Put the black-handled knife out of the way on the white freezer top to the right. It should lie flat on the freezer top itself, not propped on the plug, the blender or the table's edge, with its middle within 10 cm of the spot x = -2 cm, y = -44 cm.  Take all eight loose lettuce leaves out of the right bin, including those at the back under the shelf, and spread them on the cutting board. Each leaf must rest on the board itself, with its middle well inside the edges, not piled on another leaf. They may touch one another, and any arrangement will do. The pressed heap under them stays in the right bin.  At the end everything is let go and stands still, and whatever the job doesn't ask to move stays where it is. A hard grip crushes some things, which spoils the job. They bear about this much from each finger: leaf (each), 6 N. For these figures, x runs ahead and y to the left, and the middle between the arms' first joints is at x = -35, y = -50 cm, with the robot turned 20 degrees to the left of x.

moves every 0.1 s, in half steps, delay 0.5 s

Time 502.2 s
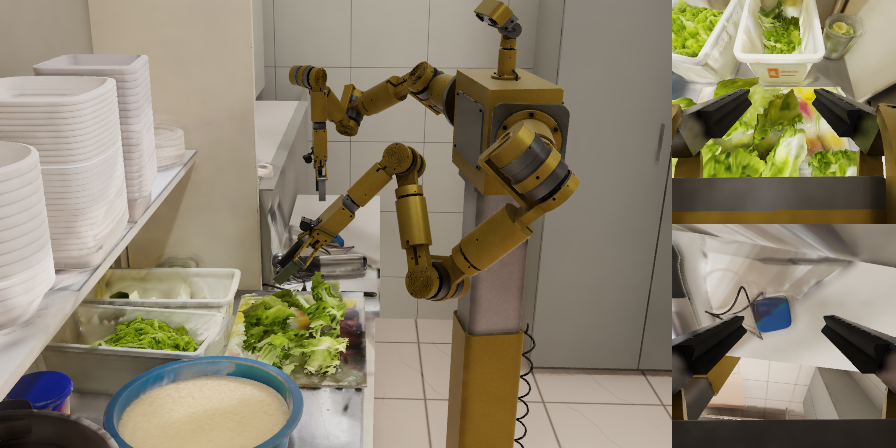C520 R489689827502600499490501600091e511637872 L466673648431572501501500600079e548666624

L503502495
L502500500500500498500
L504504501
L504502501501500498500
L504502501
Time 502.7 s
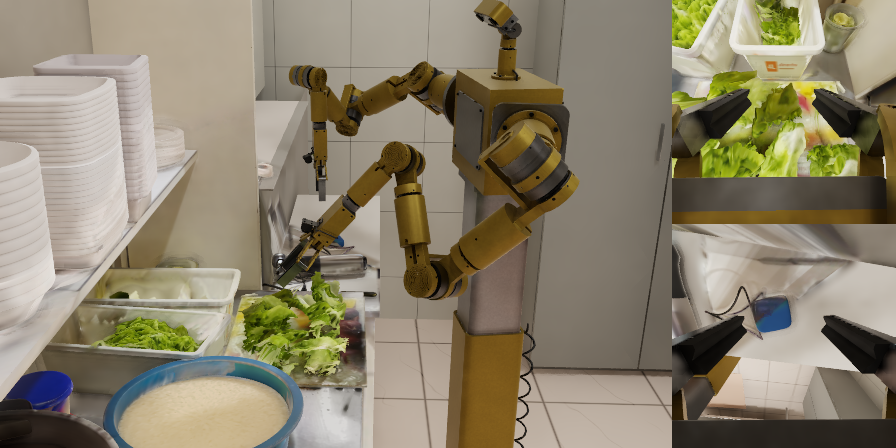C520 R489689827502600499490501600091e511637872 L468675648434575502502500600079e547665624

L502502500500500498500e490494492
L504502499e489494490
L501502496500500498500
L502502500
L504502499499500496500
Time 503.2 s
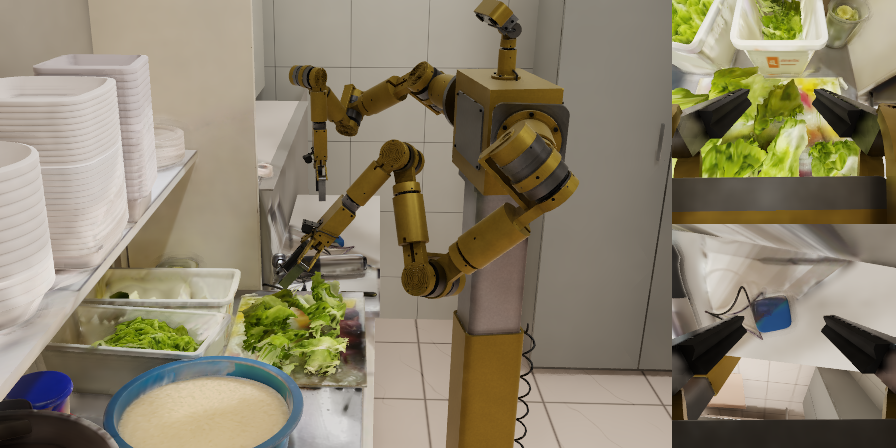C520 R489689827502600499490501600091e511637872 L469676648435576501502500600079e546664624

L504502499
L502500500
hold
hold
hold
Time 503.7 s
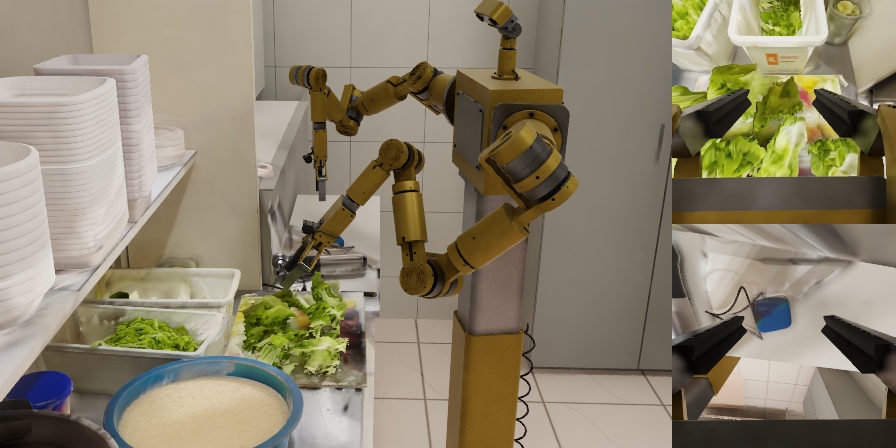C520 R489689827502600499490501600091e511637872 L470677648437578501502500600079e545664623

hold
L492508500500496500500
L484518500500490500500
L484522500500490498500
L486522501500492498500
L484522500500490500500
L484524500500490500500
L485524499500490498500e495498487
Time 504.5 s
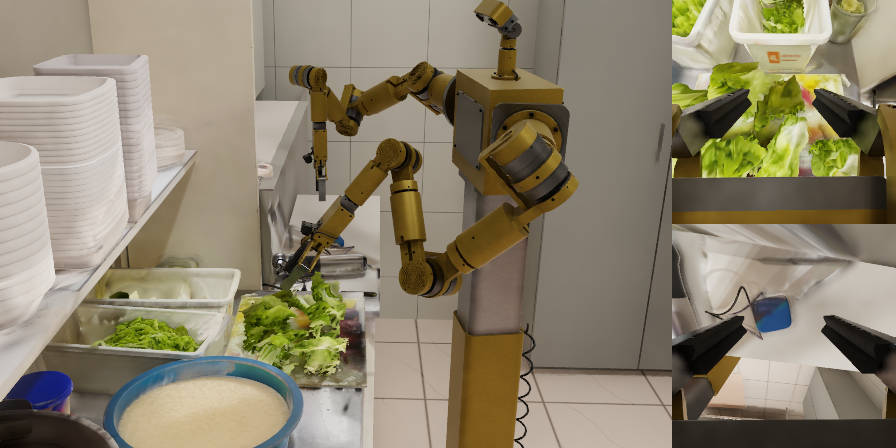C520 R489689827502600499490501600091e511637872 L469678647438578499498500600079e545663624

L485522499500490498500e492496485
L484520494498494500500
L489524497
L491528498500496500500
L493524498
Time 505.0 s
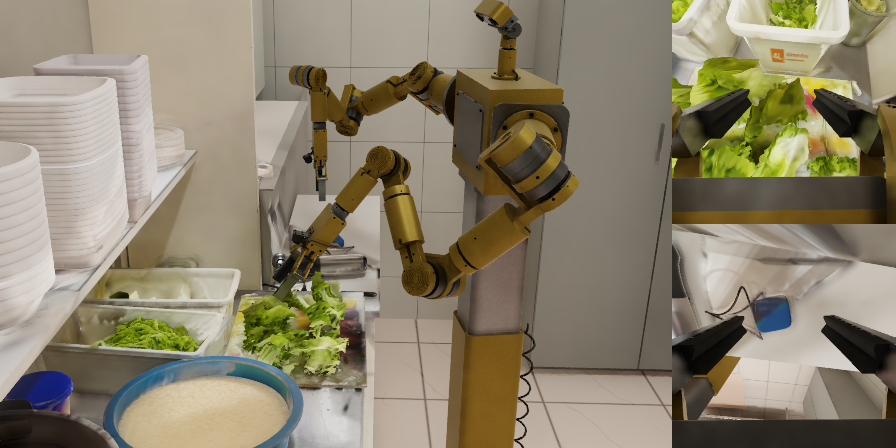C520 R489689827502600499490501600091e511637872 L465684648439579494490500599079e547664624

L498524499e502504481
L498526499e501504477
L494526493
L497520497
L501518498
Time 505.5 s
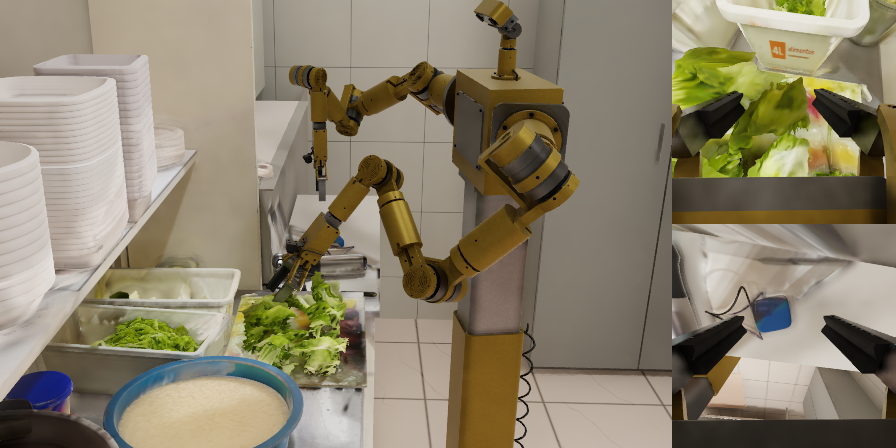C520 R489689827502600499490501600091e511637872 L461690648439579491485500599079e547665621

L502520500
L501518498
L500508498500500500481
L500502500500500500481
L500500500500500500476
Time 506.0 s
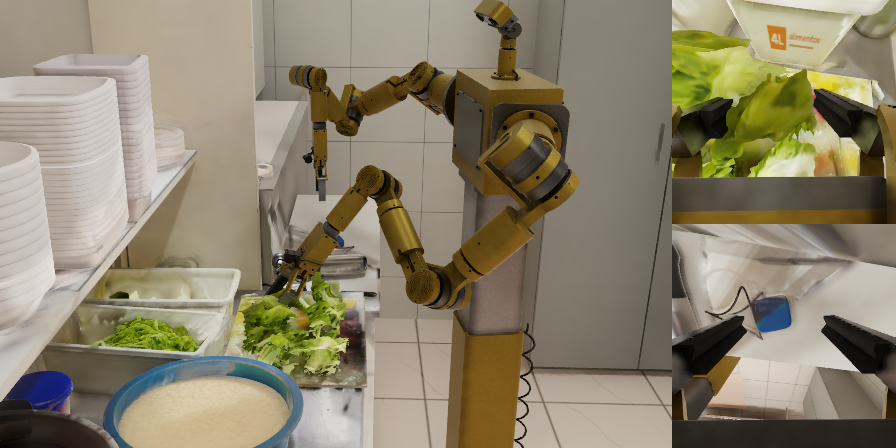C520 R489689827502600499490501600091e511637872 L461696648439579491485500599079e548667618

L500500500500500500490e492496492
L500500500500500500494e492494492
hold
L500488500
L502476501
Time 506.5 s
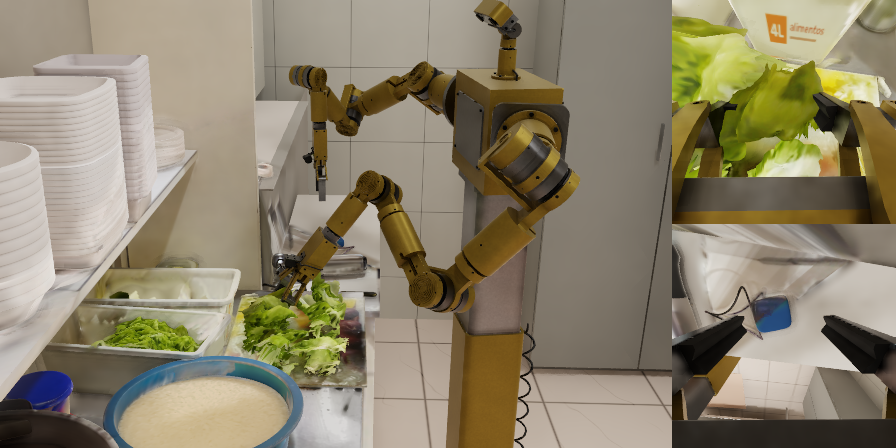C520 R489689827502600499490501600091e511637872 L461698648439579491485500599055e550668617

L499460502
L499450502
L497468503
L497488505
hold
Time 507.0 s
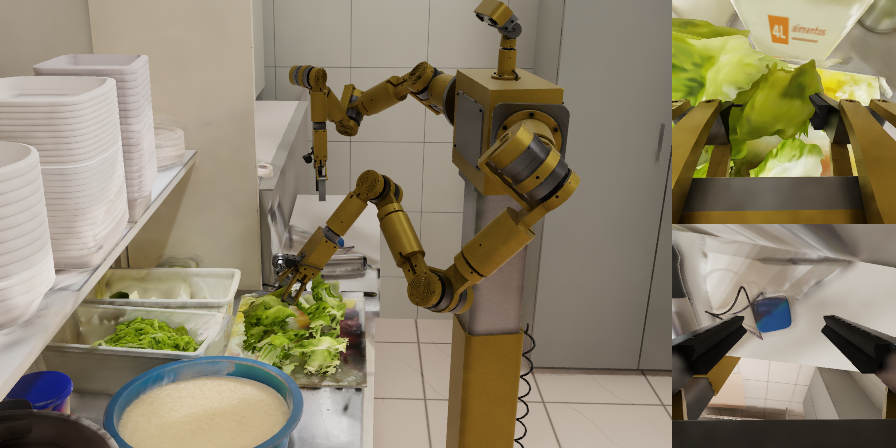C520 R489689827502600499490501600091e511637872 L461696647439579490484500599050e548667616

hold
hold
hold
hold
hold
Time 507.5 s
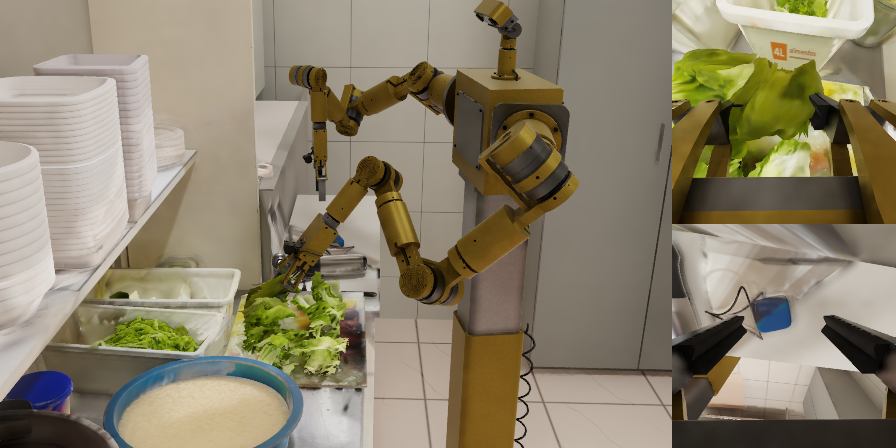C520 R489689827502600499490501600091e511637872 L461689647439579491485500599050e545664619

hold
L500512500
L500524498
L501524498
L501526498
L502528500
L504520499
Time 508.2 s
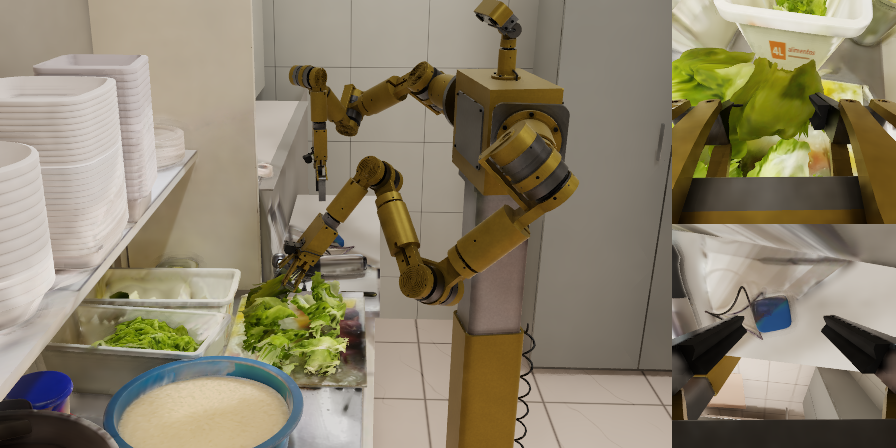C520 R489689827502600499490501600091e511637872 L460690648439579491485499599050e545664618

L502514500
L500514500
L501510498500500498524
L501504498500500498524
L500500500500500500516
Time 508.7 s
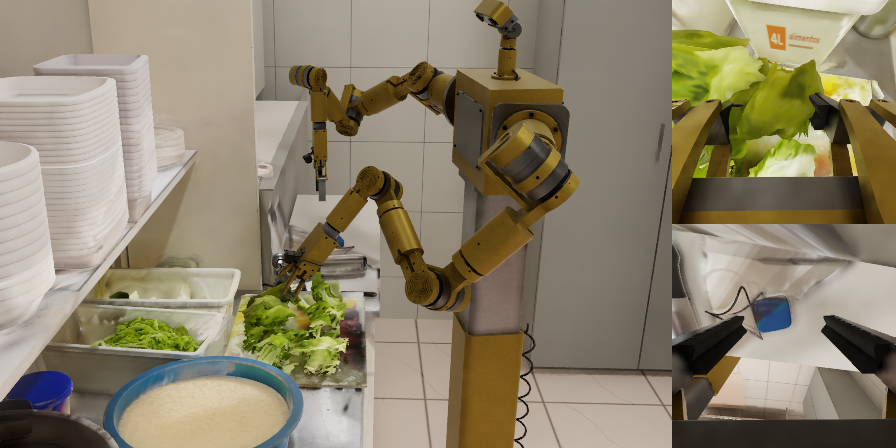C520 R489689827502600499490501600091e511637872 L461696648439579491485500599050e548666616

hold
L500482500
L500464500
L499428502
L497400503
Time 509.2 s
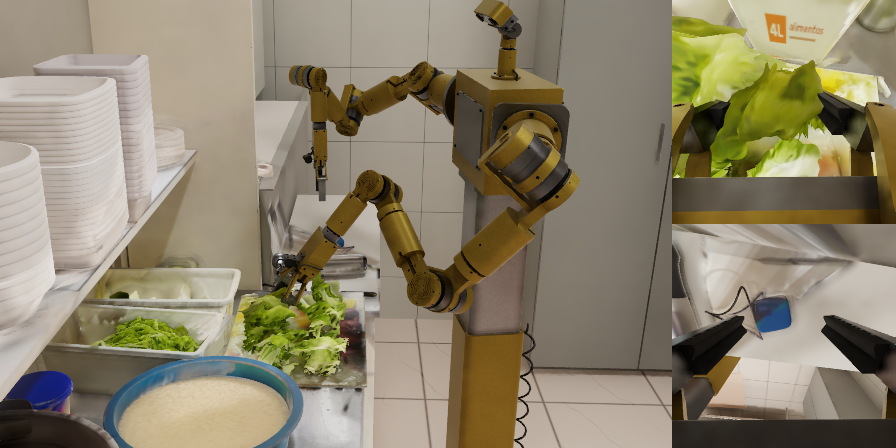C520 R489689827502600499490501600091e511637872 L461698648439579491485500599073e548666616

L464410505500506516500
L436434501499510529500
L436454489497510530500e500506442
L437456487497512530500e505508437
L437456485497512530500
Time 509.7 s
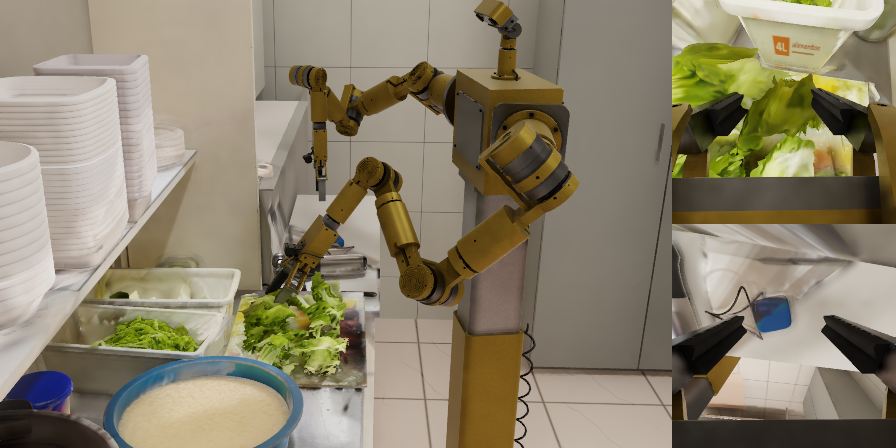C520 R489689827502600499490501600091e511637872 L461688647440580490484501599073e544664617

L437458485498510527500
L437460485497510528500
L437458485497510528500
L468482485498506515500
L495500489
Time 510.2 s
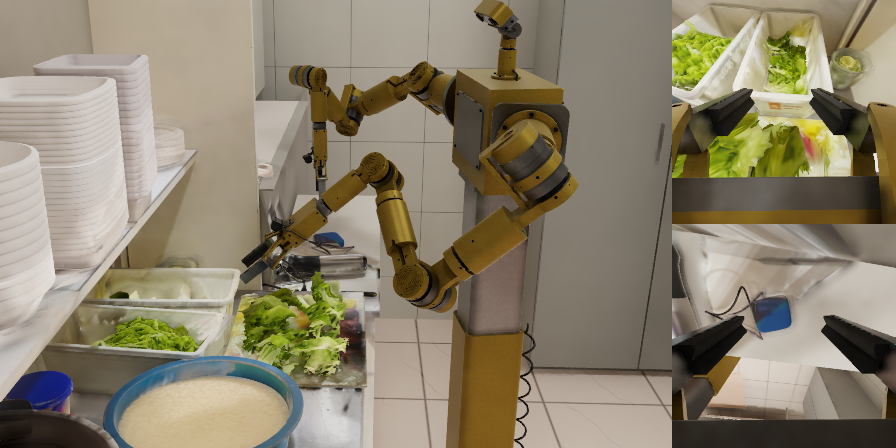C520 R489689827502600499490501600091e511637872 L443669647419559498496498600073e541661608

L501504498
hold
hold
L489504499491504498495
L478506495481508498495
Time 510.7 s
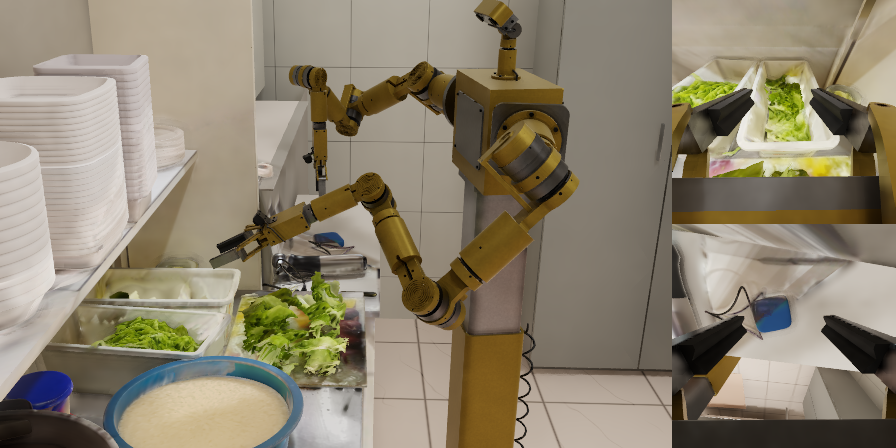C520 R489689827502600499490501600091e511637872 L432661645410544503503500600073e544662597

L471502493480508501489
L471506493480508501493
L473506492480508501500
L482502494487504499500
L482502494487504499493
L474504496482508500493
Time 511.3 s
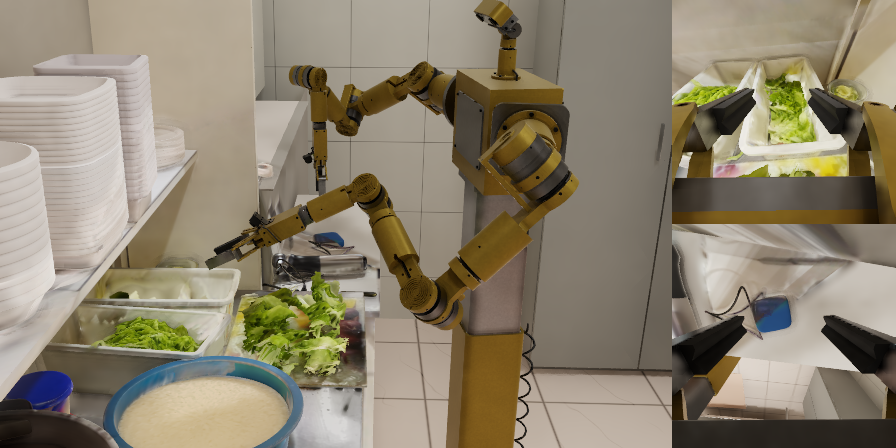C520 R489689827502600499490501600091e511637872 L429662645411545503509510599066e542661596

L471504493480508501495
L482502494485506499500
L482502494485506499493
L474504494482508500493
L471504493480508501500
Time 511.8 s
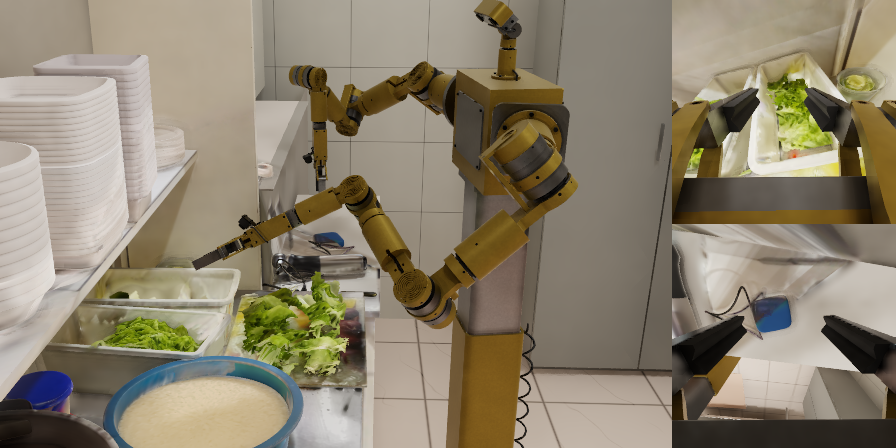C520 R489689827502600499490501600091e511637872 L423664644411545502515526595055e539657594

L482502494485504499500
L483502496487504499494
L475504498482508500494
L471504493480508501495
L482502494488506501500
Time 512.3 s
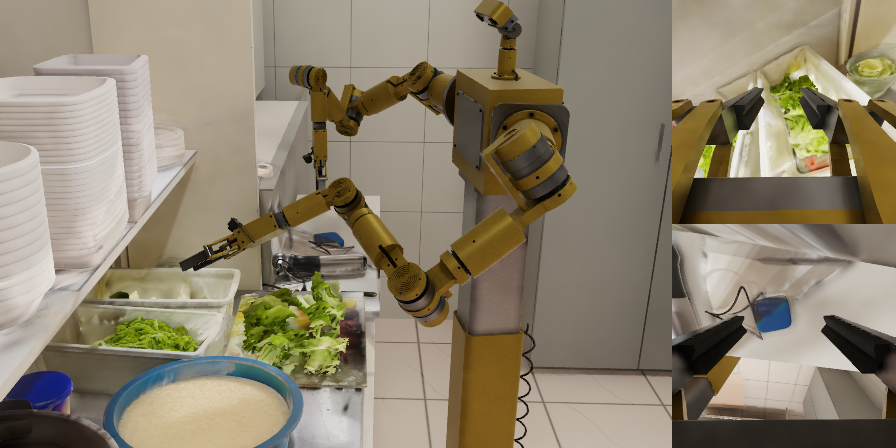C520 R489689827502600499490501600091e511637872 L416666642411546501522542588048e536653592

L482502494485506499493
L476506494481508498493
L472504495480508501500
L482502494486504501500
L482504494487504499493
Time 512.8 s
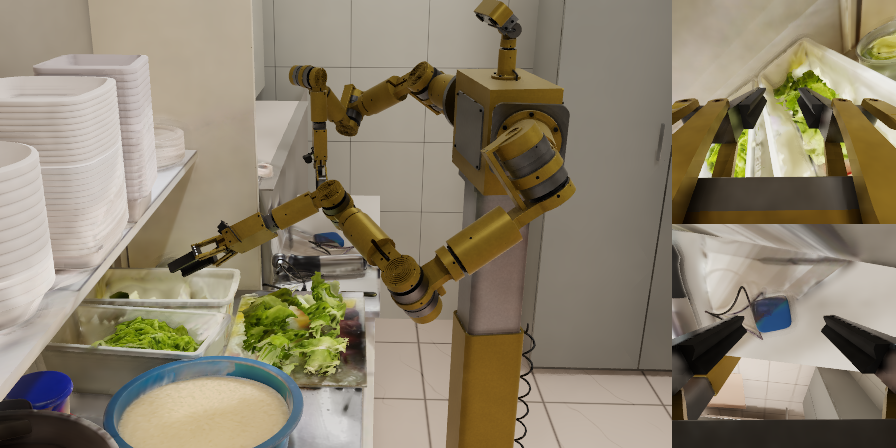C520 R489689827502600499490501600091e511637872 L412667642411546500527553580042e533649592

L476506496481508498493
L472502495480508501495
L481500497488506501500
L483502496487506499493
L476506494481506498493
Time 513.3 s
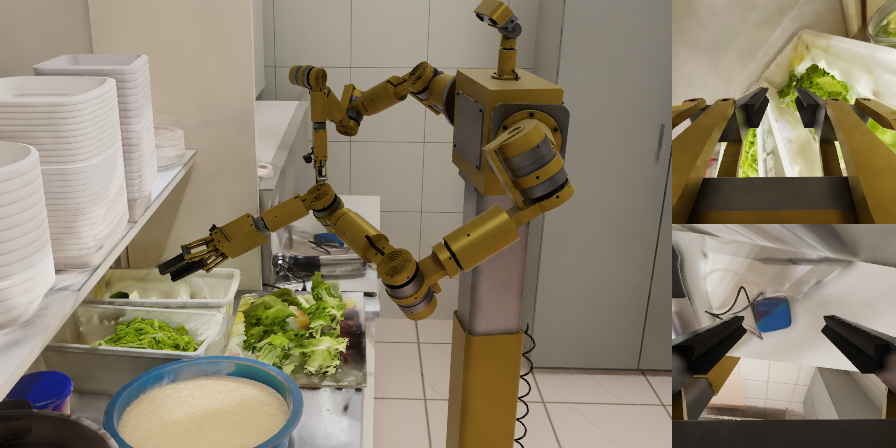C520 R489689827502600499490501600091e511637872 L406669640412547498533565568033e530645592

L472504495480508501500
L483502498486506501500
L482504494485504499493
L476506496481508498493
L472504497480508501500
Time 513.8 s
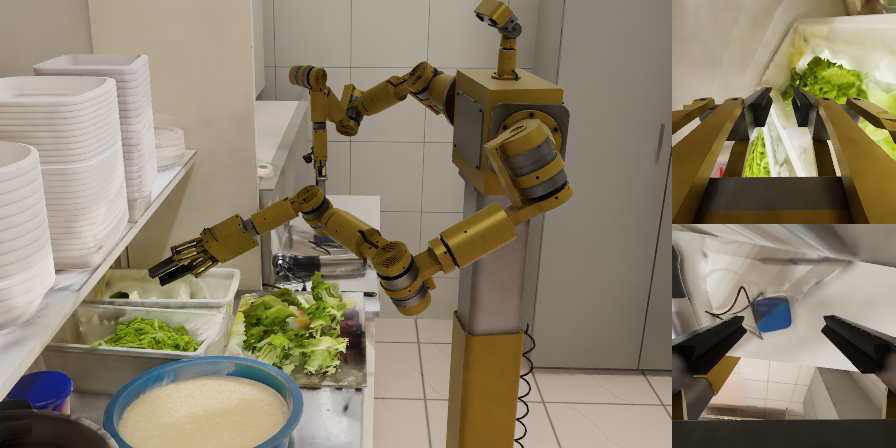C520 R489689827502600499490501600091e511637872 L400671639412547496538575554022e528642593

L481502497488506501500
L483502498487506499494
L476504494481508498494
L473504492480508501500
L483500496486504501500
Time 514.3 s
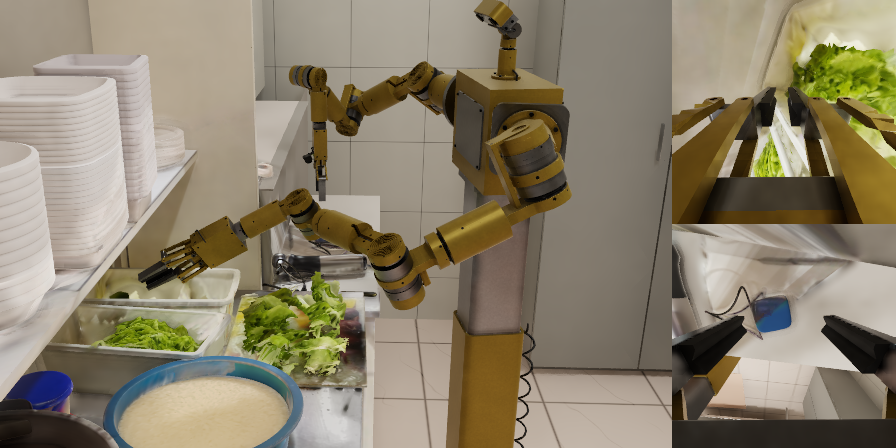C520 R489689827502600499490501600091e511637872 L394672638412546495541582540015e526639595

L483504498485506499500
L477508497481508498500
L474508494479508499500
L483504498488506501500
L487508497494502501491
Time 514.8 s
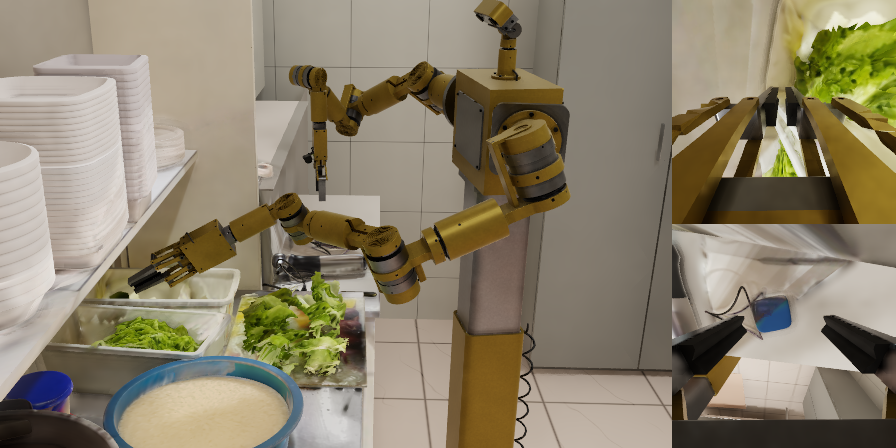C520 R489689827502600499490501600091e511637872 L388674637411546494543587523009e524635598

L483516496494502499491
L480518495
L480516495496502501500
L487510499
L491514498
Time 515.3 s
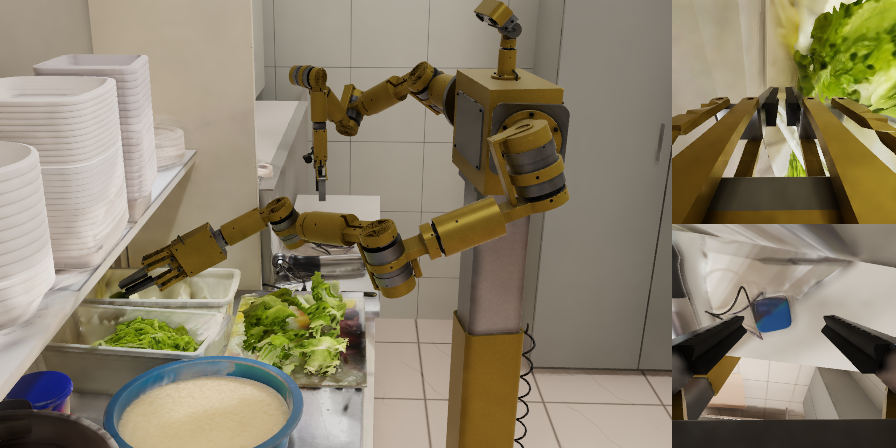C520 R489689827502600499490501600091e511637872 L383676636411545493545589508001e522633602

L487522497
L486524495
L486524495
L487522499
L495524497
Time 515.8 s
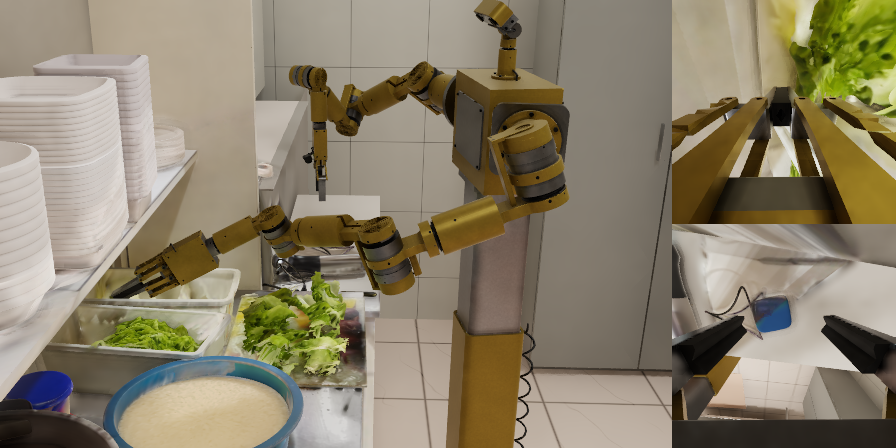C520 R489689827502600499490501600091e511637872 L379680635411545493545589504000e522633607

L500526498
L501520498
L502516501
L500518500
L504512509
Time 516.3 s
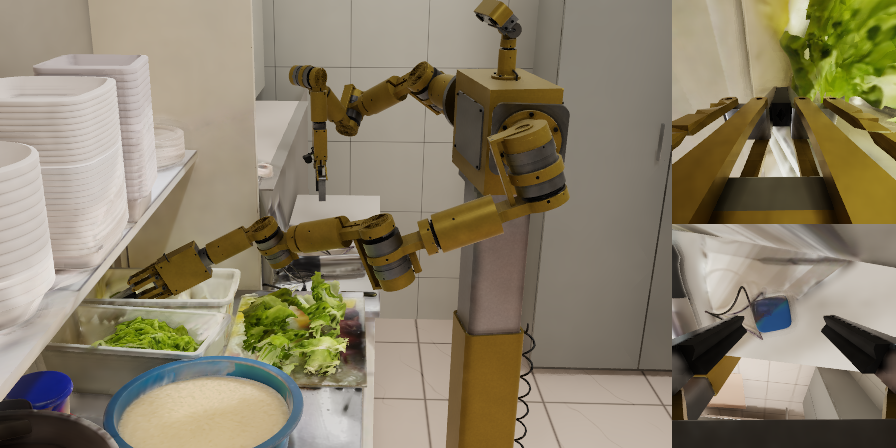C520 R489689827502600499490501600091e511637872 L375685633411545493545589504000e522634613

L509504518
L510502524
L511502526
L511502526
L510502524
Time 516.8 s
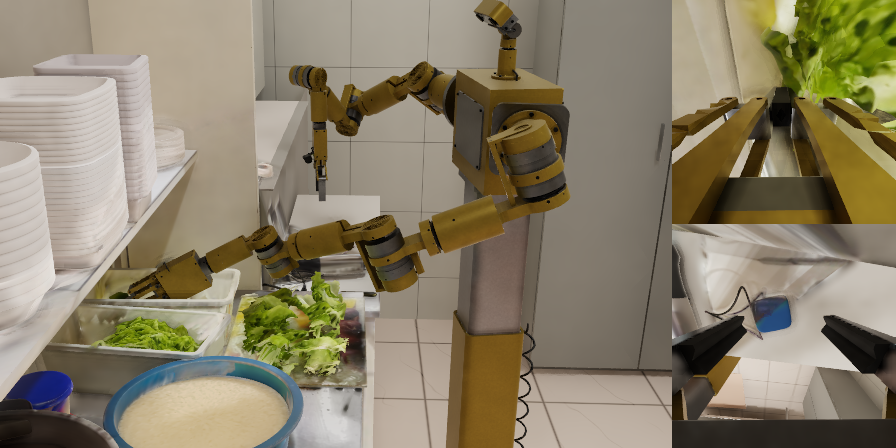C520 R489689827502600499490501600091e511637872 L376690633411545493545589504000e523636616

L505486511
L502470500
L499476504500502500500
L499486511500506500500
L499492515
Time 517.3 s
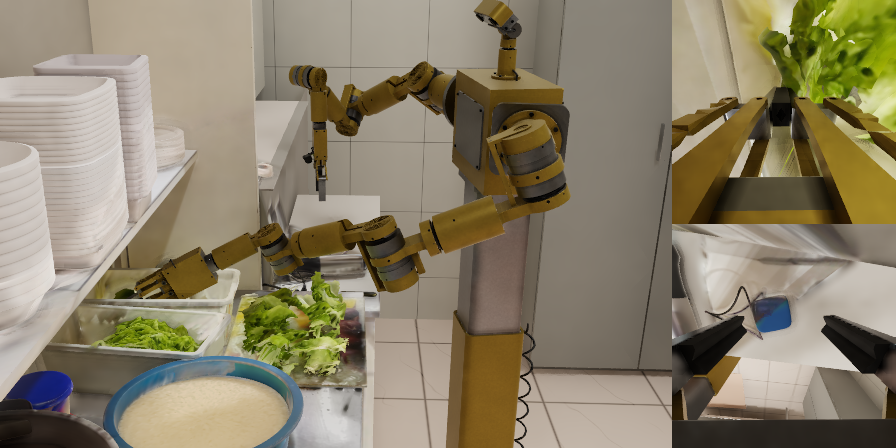C520 R489689827502600499490501600091e511637872 L378690639411545492545589504000e524636616

L499494511500504502500
L499494513
L500496510500504500500
L499496511
L500496508500504500500
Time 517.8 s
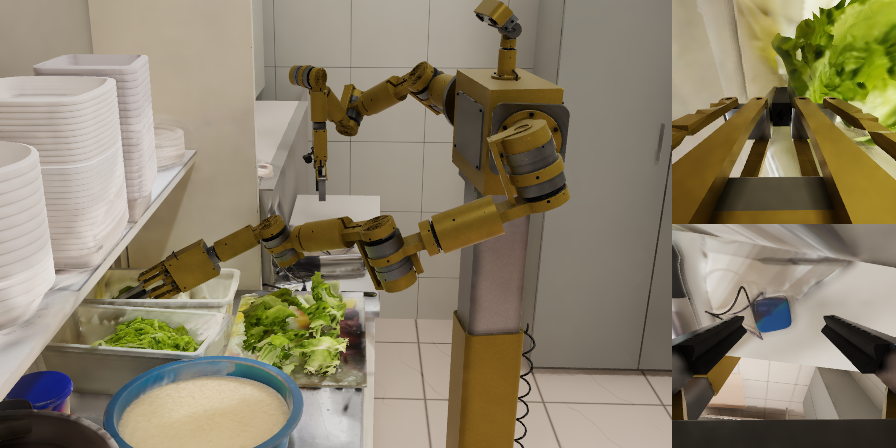C520 R489689827502600499490501600091e511637872 L379686642411545495545589503000e523635614

L500496508
L499498506
L499496506498502500500
L499496506
L499498504500502502500
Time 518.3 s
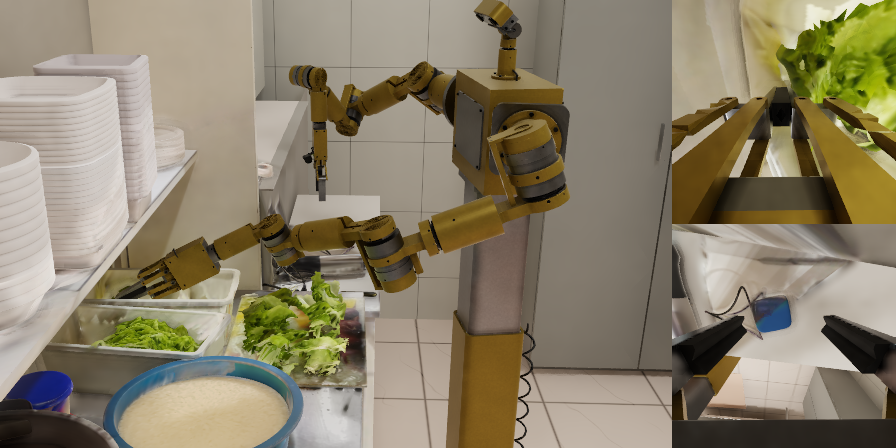C520 R489689827502600499490501600091e511637872 L379685645411545499545589501000e523635613

L499498506
L501500504500502500500
L499498504
L499498502
L499498506500502500500
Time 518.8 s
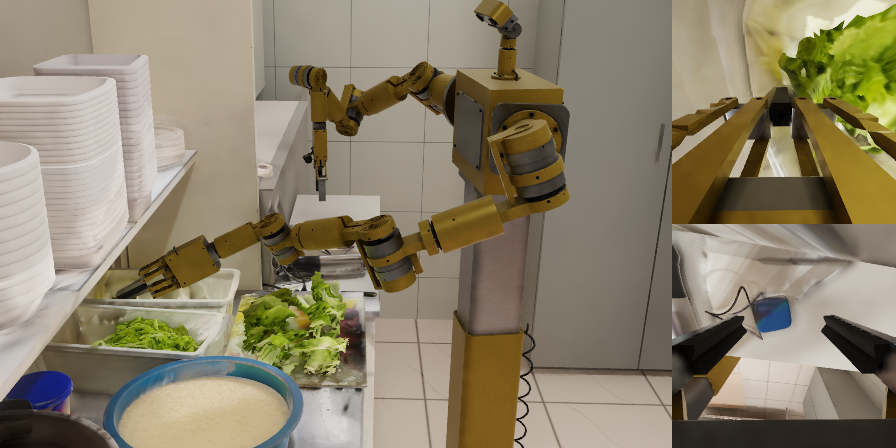C520 R489689827502600499490501600091e511637872 L378684647410544500544590500000e523635613

L501498506
L500498502
L499498504500502500500
L499498506
L499498504
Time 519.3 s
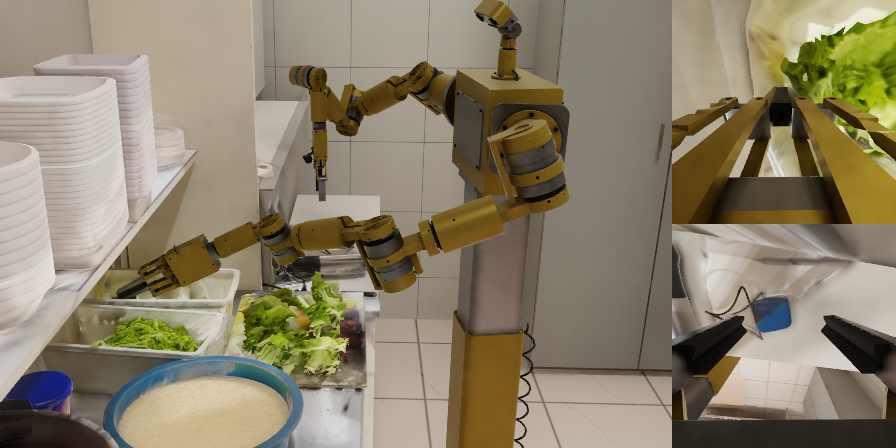C520 R489689827502600499490501600091e511637872 L378684648410544501544590500000e523635612

hold
L500498500539482499518
L500498500580462499518
L500502502590458496533
L503506503590458496520
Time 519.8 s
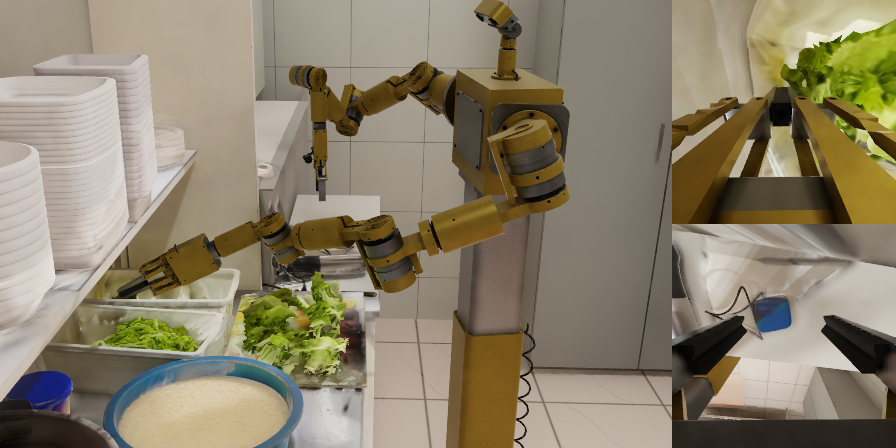C520 R489689827502600499490501600091e511637872 L378684649410544502544590499000e523635612

L503502503590456496529
L503504503590458496520
L501502504590458496530
L500504502587456495520e508514525
L501502506547476497512
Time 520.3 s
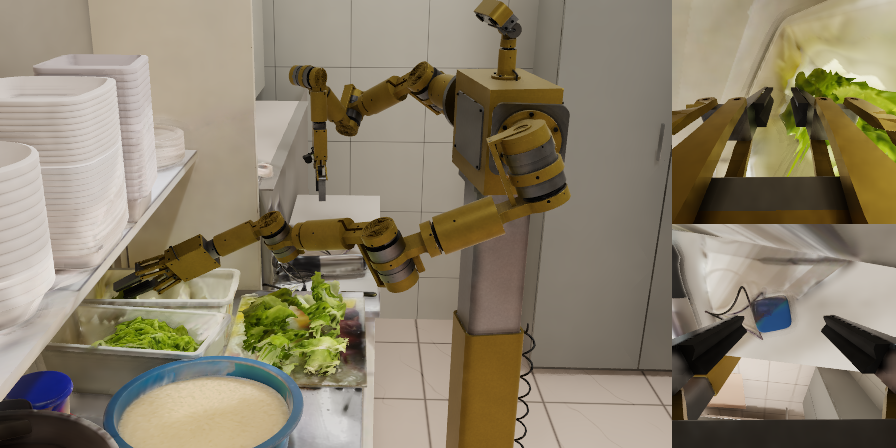C520 R489689827502600499490501600091e511637872 L378682649410543503534566567033e524638614

L504504509508498500500
hold
hold
hold
hold
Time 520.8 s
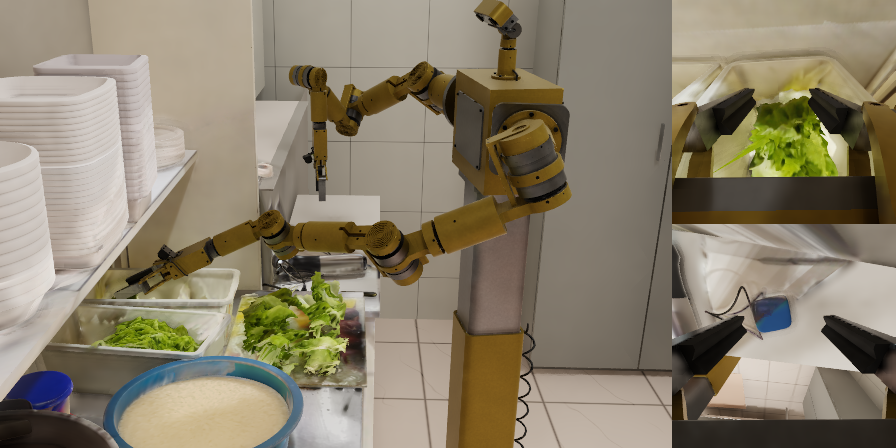C520 R489689827502600499490501600091e511637872 L378683649410544503503500600070e526641618

L496512499
L494524499
L495522497
L497522503
L496526501
L498520500
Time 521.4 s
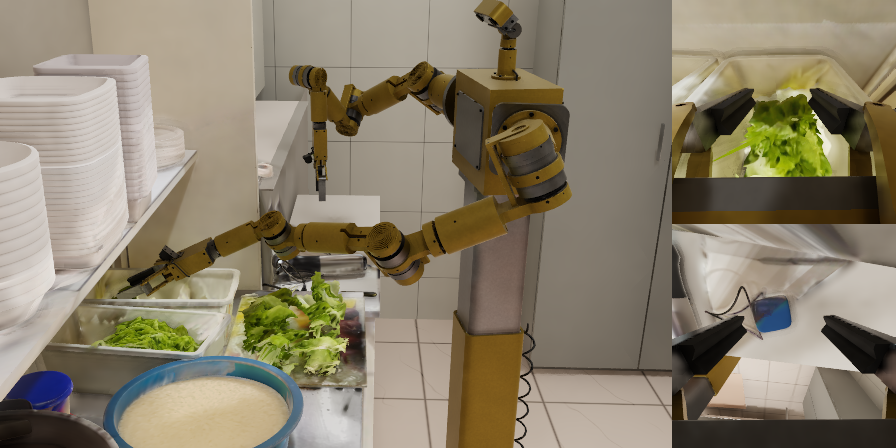C520 R489689827502600499490501600091e511637872 L378684649410543503503500600070e526642619

L500518500
L500522500
L500520500
L500514502
L500506502
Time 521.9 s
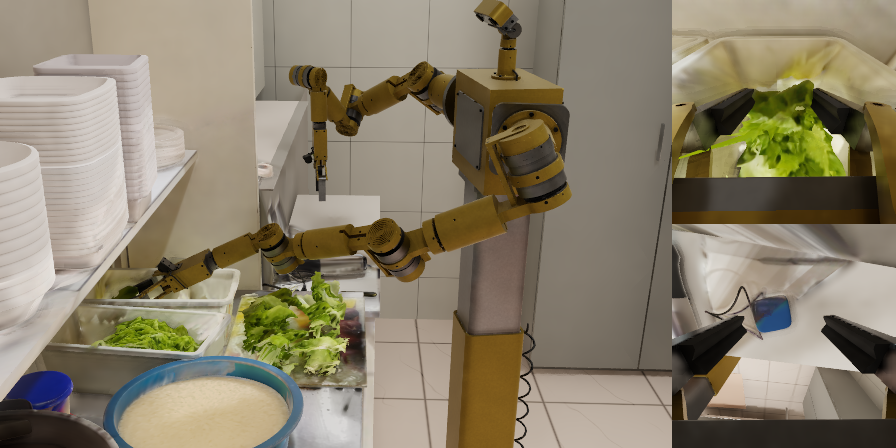C520 R489689827502600499490501600091e511637872 L377691649410544503503500600070e527641623

hold
L500500500500500500479
L500500500500500500479
L500500500500500500486
hold
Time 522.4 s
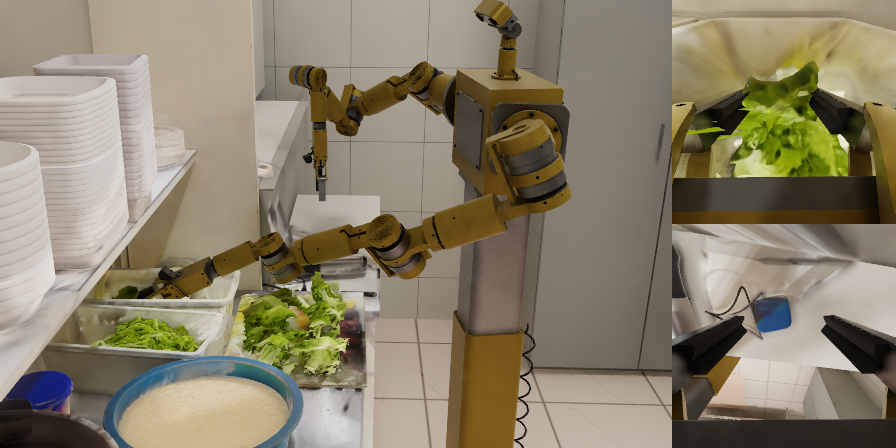C520 R489689827502600499490501600091e511637872 L377695649410544503503500600070e527641626

L504488499
L506476501
L529458499
L552448493
L575442496
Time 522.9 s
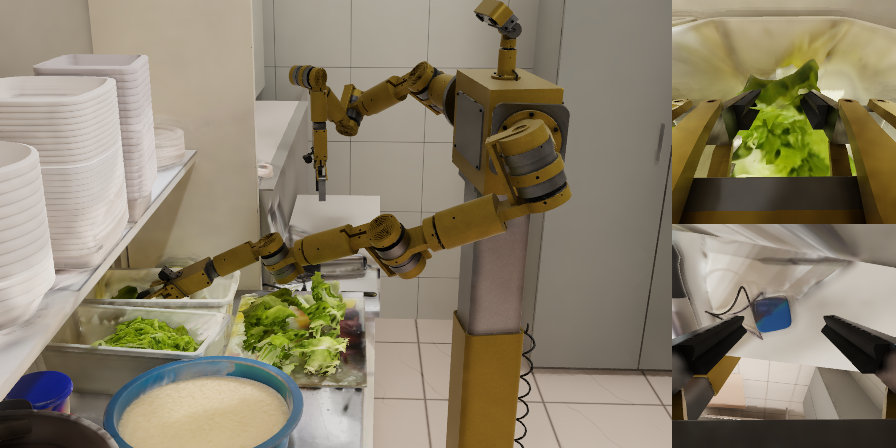C520 R489689827502600499490501600091e511637872 L377695649410544503503500600048e527642624

L588444491
L593442494
L594442495
L592442496
L592440496
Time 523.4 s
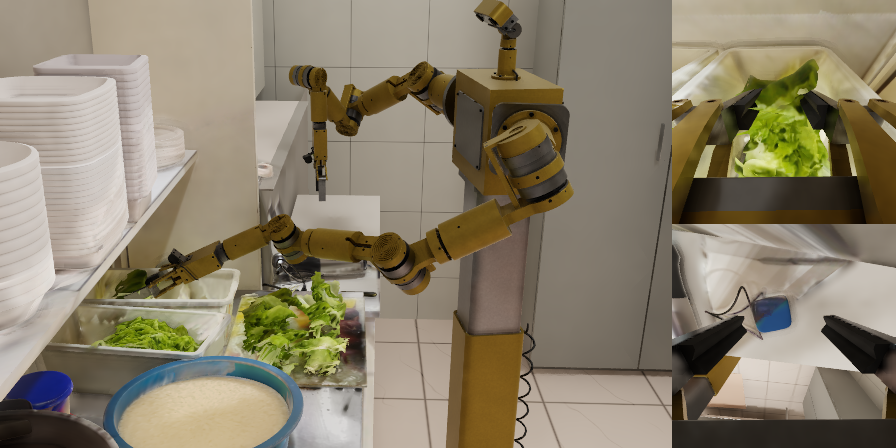C520 R489689827502600499490501600091e511637872 L387682650410543503503501600048e530648612

L554464501
L511492501
L500502500
hold
hold
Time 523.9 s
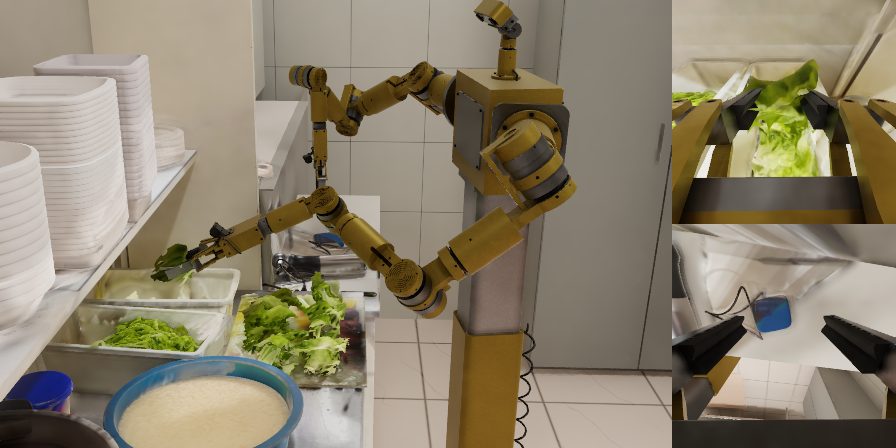C520 R489689827502600499490501600091e511637872 L412665648410543502503501600049e536655600

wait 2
L512500505
L521500509
L524500515
L524500515
L520502514
L522502513
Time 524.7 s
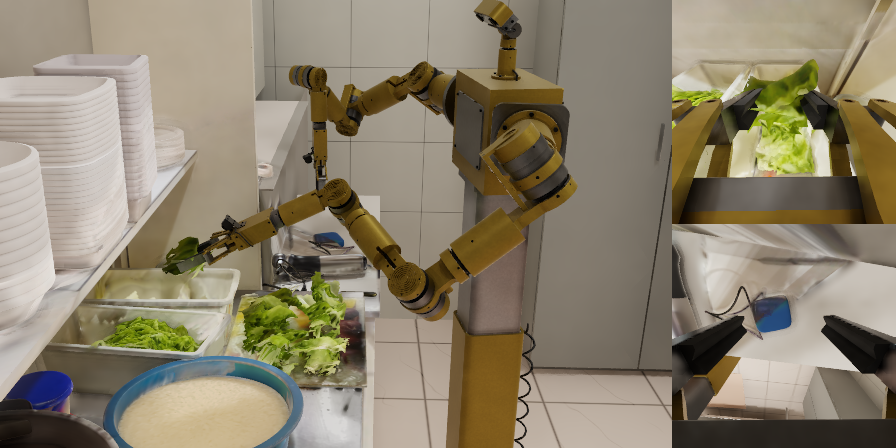C520 R489689827502600499490501600091e511637872 L415664648410543503503500600049e537657599

L524502515
L524500515
L526500514
L527500516
L525502517
